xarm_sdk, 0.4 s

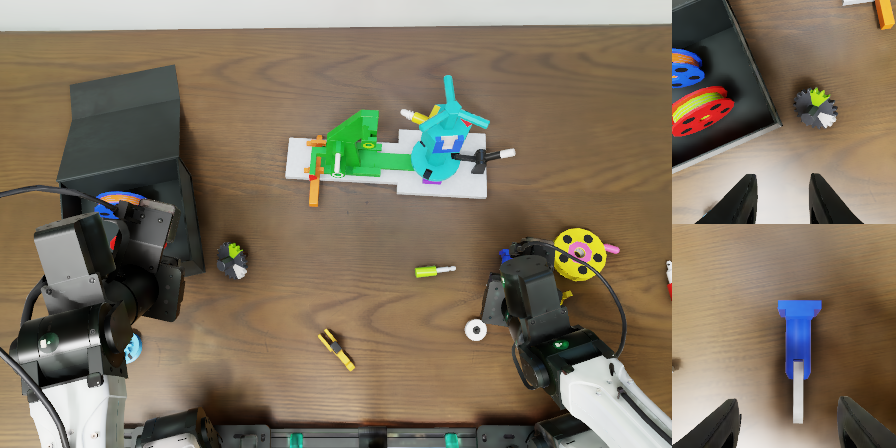R 244 -214 51, 58 -6 -81, -15 -99 -3, 46. L 230 270 219, 54 -8 -84, -20 -98 -4, 24. Camera 42 40 915, 33 2 -94, 0 -100 -2
right.set_servo_cartesian([243.8, -214.3, 50.9, -178.1, -35.8, -9.5])
right.set_gripper_position(423)
left.set_servo_cartesian([230.1, 269.8, 219.1, -177.5, -32.8, -13.1])
left.set_gripper_position(221)

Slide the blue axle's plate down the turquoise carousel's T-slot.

right.set_servo_cartesian([243.2, -220.5, 50.5, -179.2, -36.6, -10.4])
right.set_gripper_position(429)
left.set_servo_cartesian([233.2, 274.8, 216.0, -179.0, -34.8, -10.7])
left.set_gripper_position(223)
